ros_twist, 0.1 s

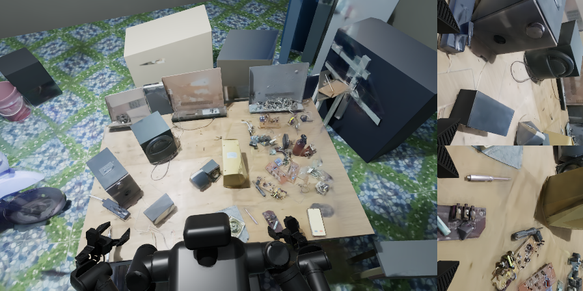R 224 -368 67, 66 25 -71, 35 -94 0, 108. L 266 447 167, 76 -31 -56, -38 -93 0, 108. Camera -136 -41 1393, 56 -4 -83, -10 -100 -2

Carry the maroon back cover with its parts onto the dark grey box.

right_twist: {linear: {x: 0.000, y: 0.000, z: 0.000}, angular: {x: 0.00, y: 0.00, z: 0.00}}
right_gripper: {position: 0.105}
left_twist: {linear: {x: 0.000, y: 0.000, z: 0.000}, angular: {x: 0.00, y: 0.00, z: 0.00}}
left_gripper: {position: 0.108}
